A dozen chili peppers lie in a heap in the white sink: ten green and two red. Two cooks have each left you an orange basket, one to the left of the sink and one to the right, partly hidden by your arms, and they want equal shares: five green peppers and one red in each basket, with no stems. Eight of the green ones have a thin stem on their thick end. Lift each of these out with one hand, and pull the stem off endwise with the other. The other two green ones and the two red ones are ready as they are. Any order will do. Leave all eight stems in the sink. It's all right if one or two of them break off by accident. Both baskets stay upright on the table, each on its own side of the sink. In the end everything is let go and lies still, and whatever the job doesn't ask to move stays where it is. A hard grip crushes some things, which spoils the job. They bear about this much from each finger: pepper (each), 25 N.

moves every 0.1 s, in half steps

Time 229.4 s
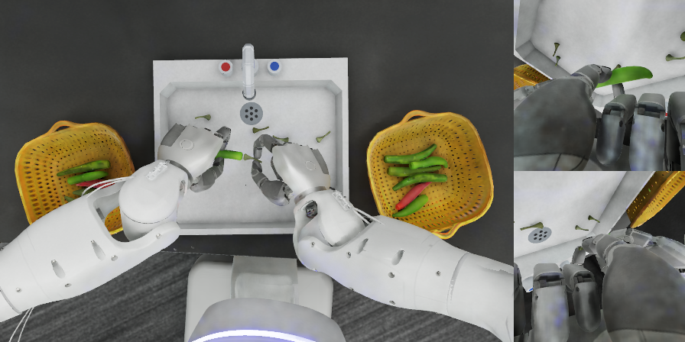C591 R497682252441580510471490405002e580591203 L479682252520598498504501600010e397603193

R507500497500500500505 Le504484505
R506500499 L497500500e504482505
R506500499 L496498502
R507500497 L494500501
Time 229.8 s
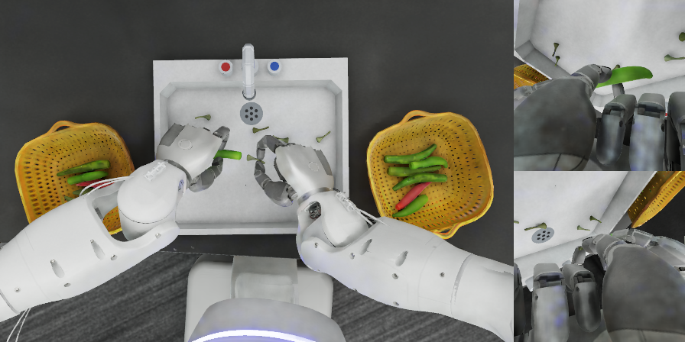C591 R498682252441580510470490405002e581591203 L478682252520598498504501600010e397601194

R507498497 L492500501
R507498497 L492500501
R505500496 L492502501
R503500500 L494502501e505482503
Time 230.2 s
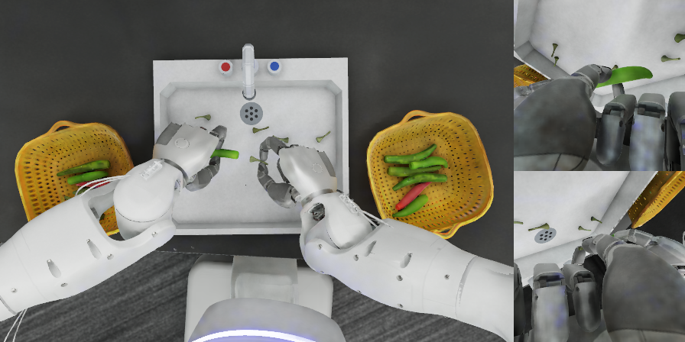C591 R499682251441580510470490405002e582591202 L477682253520598498504501600010e396601193

Le507482505
hold
hold
hold
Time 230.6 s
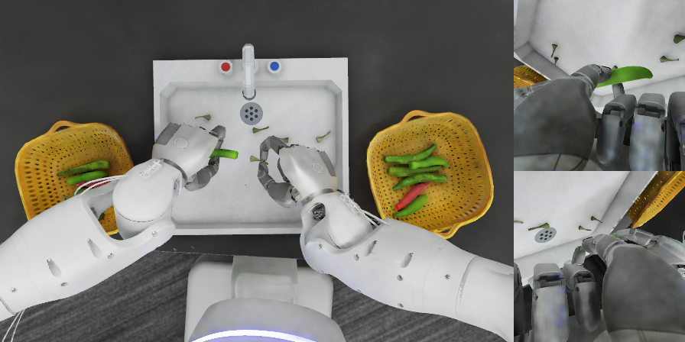C591 R499682251441580510470490405002e582591202 L477682253520598498504501600010e397600194

hold
hold
hold
hold
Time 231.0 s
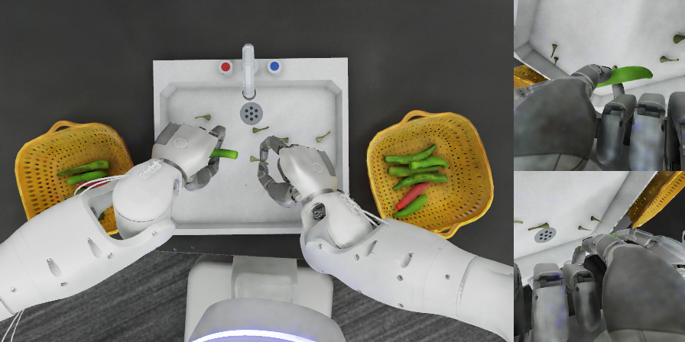C591 R499682251441580510471490405002e582591202 L477682253520598498504501600010e396599193

L488498504500502500500e492500494
L458494512504508501500e473502476
L414490518510512502500e449506450
L376494513513516506500e436508428
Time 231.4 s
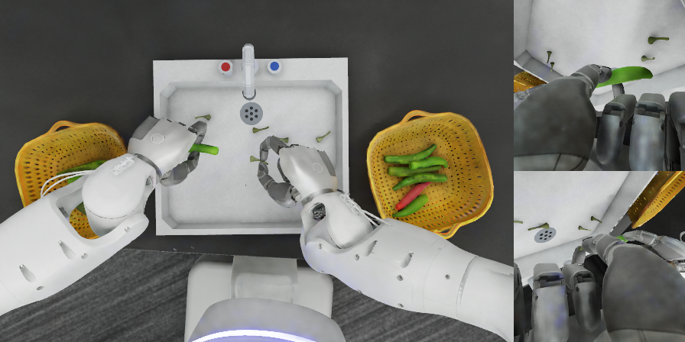C591 R499682251441580510471490405002e582591202 L464681255519598502512496599010e390600186

L345500499511516512500e431508410
L328508477505514518500e433508400
L324514458498512520500e446508396
L338516445493508520500e457508404
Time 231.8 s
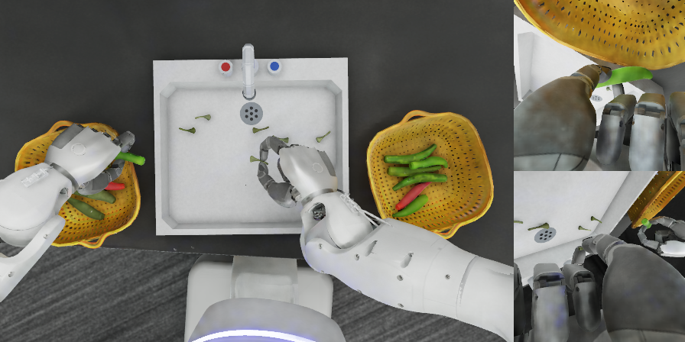C591 R499682251441580510471490405002e582591202 L428682250506600503524496597010e377602167

L371516447491504516500e472506422
L420510464493502510500e484502453
L469504485e495500482
L495500497
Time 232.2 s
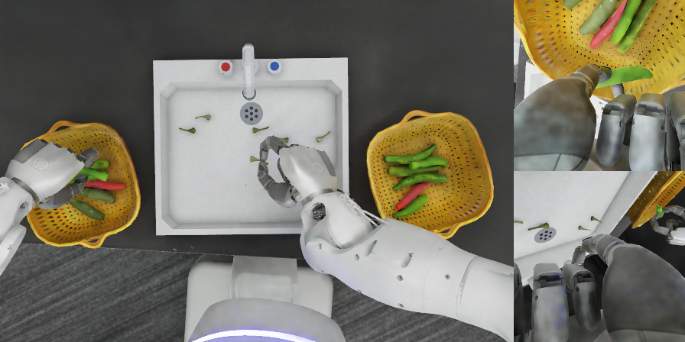C591 R499682251441580510471490405002e582591202 L414684244500600499526501597010e374602157

hold
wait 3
R504510498501494496500 L497508500
R508522499503490492500 L500516500
R508526499503488492500 L502518501
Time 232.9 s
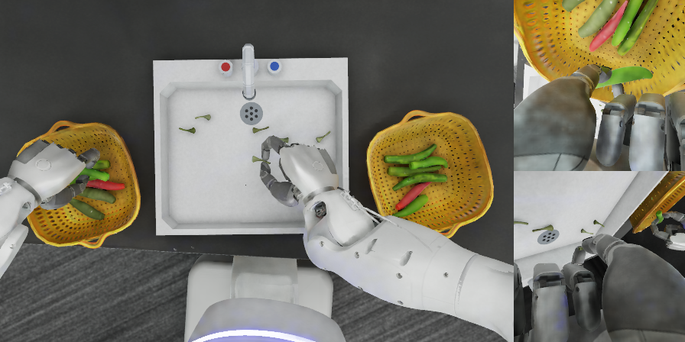C591 R501685251443582509475493403002e581591203 L414686243499600499526501597010e374603158

R508526499501486491500 L500518500
R510526500501488491500 L501518498
R508526499501488491500 L500518500
R509526497501486491500 L502518501
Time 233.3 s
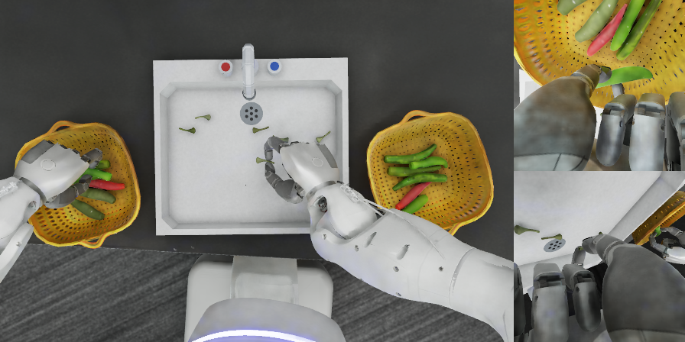C591 R503690251448585504485495401002e580592203 L414690243499600499526501597010e375603159

R509524497501488491500 L503518500
R508524499501488491500 L501516498
R508526499503486492500 L500516500
R508526499503488492500 L502518501
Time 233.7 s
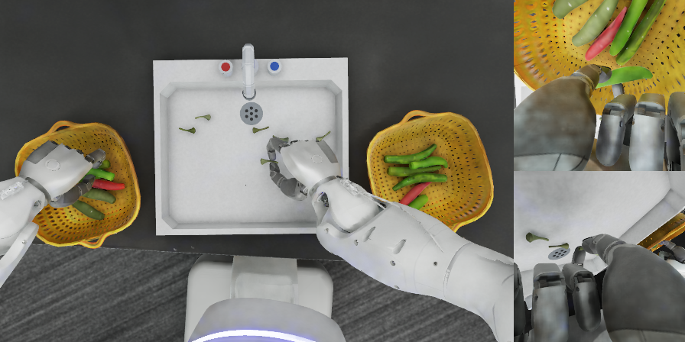C591 R505695251454589501494498400002e578593204 L414693243499600499526501597010e375604161

R508526499501488491500 L502518501
R508526499502486490500 L500518500
R509526497502488490500 L501518498
R509526497501488491500 L503518500
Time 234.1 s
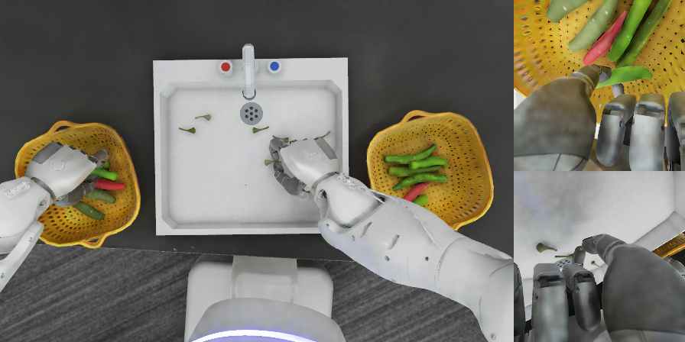C591 R507701251460592499503500400002e575594205 L414697243499600499526501597010e376605163

R508526499501486491500 L502518501
R504514498501492496536 L502510501501500498527
R501502498500498500536 L501502498501500498527
R500500500500500500516 L500500500500500500513
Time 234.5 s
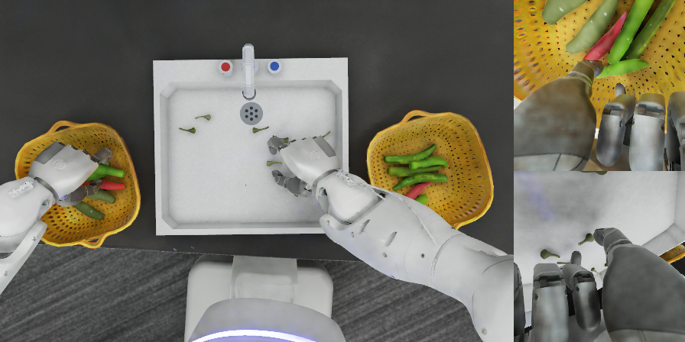C591 R508703251463593497508500400035e574595206 L414699243500600499526501597034e376605163

hold
hold
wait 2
R510472500 L512472501500498497500
R520444499 L522444500499496492500
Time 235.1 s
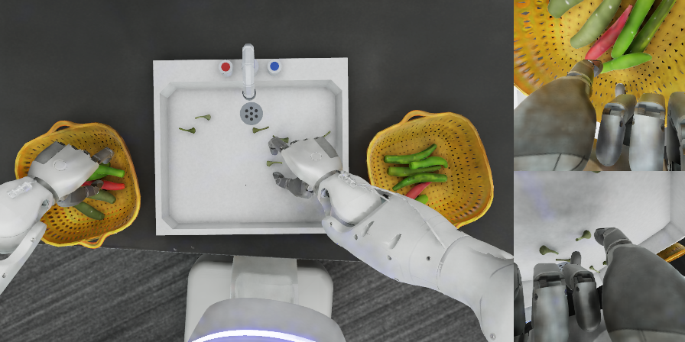C591 R509699251463593497508500400035e576592205 L416695243502600498525501597036e376604163

R543436501 L545436505499492484500
R562442499 L567442505498490479500
R570444498 L574444505497490476500
R570446498 L575446504497490476500
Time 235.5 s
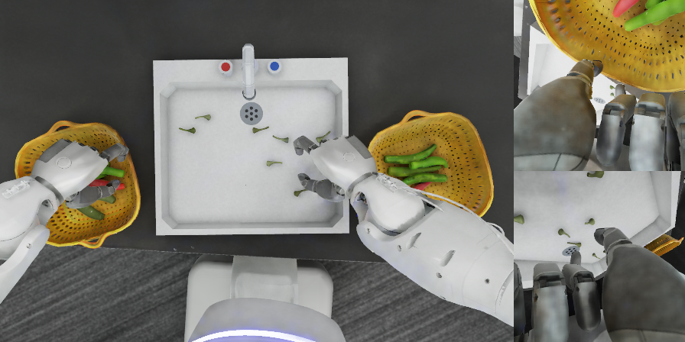C591 R522687250463593497508500400035e587581198 L430683244518598497518499598036e375603161

R570446498 L577450505497490476500
R572446499 L577450505497490476500
R563454497 L570454505498492479500
R553460498 L560460505498492482500
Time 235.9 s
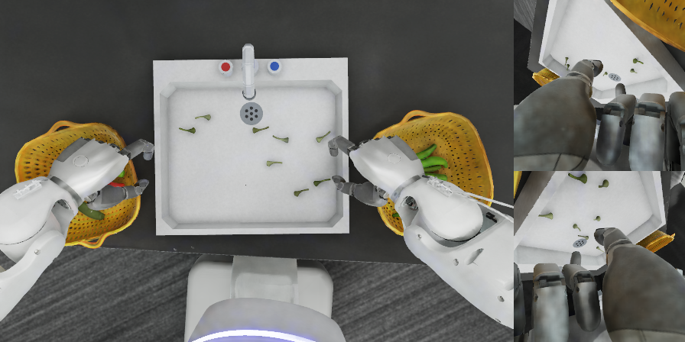C591 R536676249463593497508500400036e596573189 L446673245535594497511499599036e376603163

R529478501 L534478504500496490500
R507494500 L509494501
hold
hold
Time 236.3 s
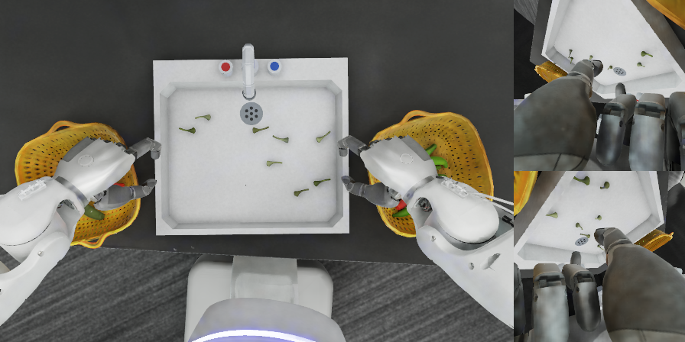C591 R538675249463593497508500400036e598572187 L449671245537593497510499600036e376603164

hold
hold
hold
hold
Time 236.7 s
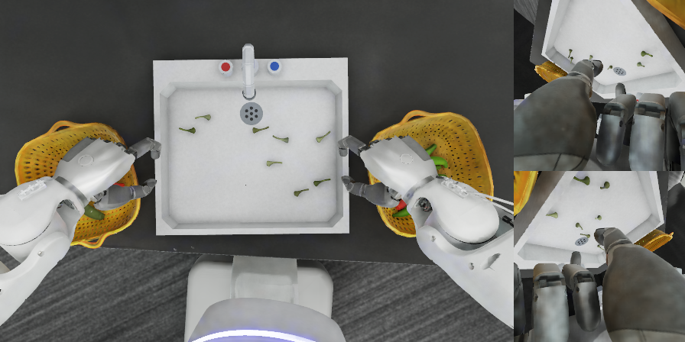C591 R538675249463593497508500400036e598572187 L449671245537593497510499600036e376603164

hold
hold
hold
hold
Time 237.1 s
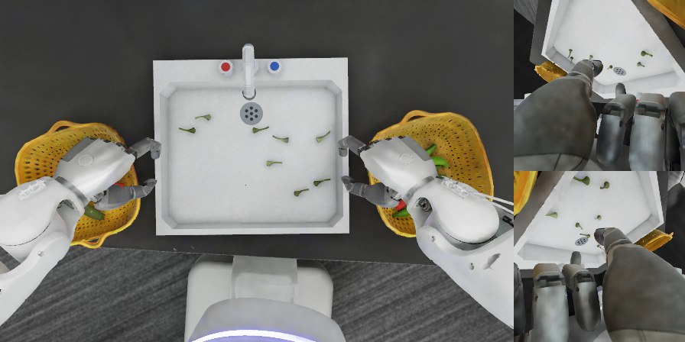C591 R538675249463593497508500400036e598572187 L449671245537593497510499600036e376603164

hold
hold
hold
hold
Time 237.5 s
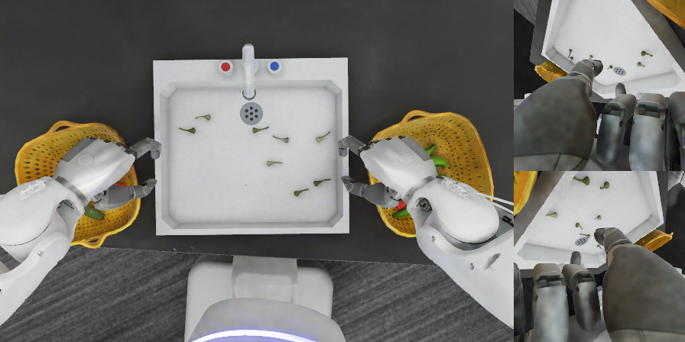C591 R538675249463593497508500400036e598572187 L449671245537593497510499600036e376603164

done
